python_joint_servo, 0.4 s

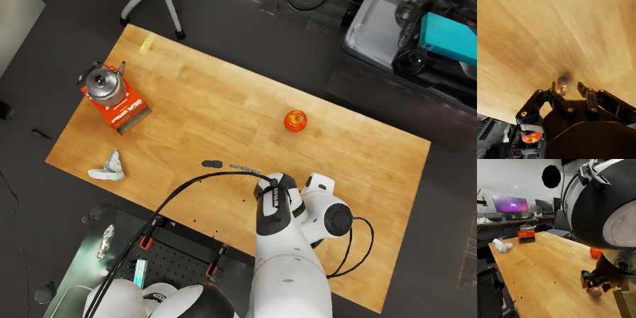R joints -61 28 29 -136 8 162 -91, 457 -228 33, 16 18 -97, -74 67 0, 55. Camera 294 -115 990, 21 9 -97, 41 -91 0
arm.servo_j([-1.068, 0.488, 0.506, -2.375, 0.134, 2.835, -1.584])
arm.gripper.move(0.055)

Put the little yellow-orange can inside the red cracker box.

arm.servo_j([-1.054, 0.531, 0.496, -2.346, 0.133, 2.851, -1.568])
